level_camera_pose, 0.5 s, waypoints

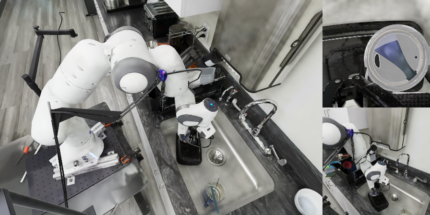R 167 915 474, -14 99 7, 12 -5 99, 85. Camera 841, 0 80 60, 100 0 0
R542729369486599507512495599085

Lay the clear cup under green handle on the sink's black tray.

R546730370489599506512495599045
